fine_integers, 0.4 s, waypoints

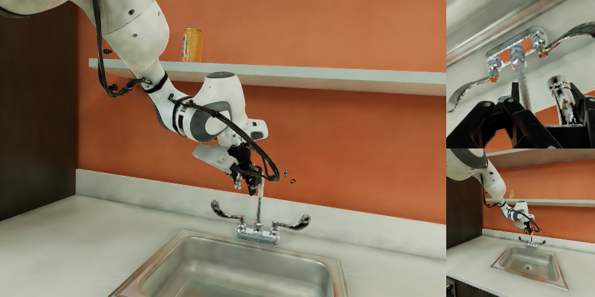R 739 -208 168, 45 -14 -88, 48 87 10, 50. Camera -79 -378 402, 95 28 -15, 30 -95 7
73866,-20791,16835,6918,25624,-292,5036

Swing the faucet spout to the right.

70887,-25458,17598,1519,26478,-999,4982
